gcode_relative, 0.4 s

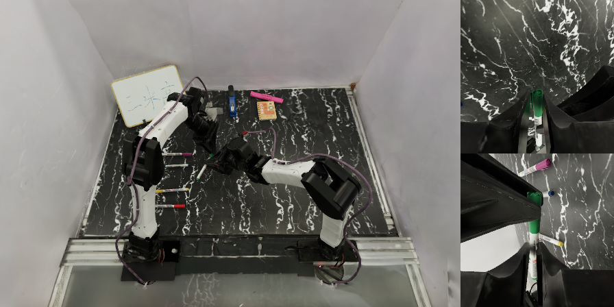R 300 105 103, 52 69 -51, -22 -47 -85, 9. L 355 94 104, -6 -51 -86, -38 -78 50, 13. Camera -170 0 954, 51 3 -86, 0 -100 -3

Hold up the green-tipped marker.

T1 G91 G1 X-29.1 Y17.8 Z-3.9 A0.5 B2.1 C4.3 S29.9
T2 G91 G1 X28.5 Y-8.8 Z0.0 A-1.6 B-4.4 C0.7 S0.0
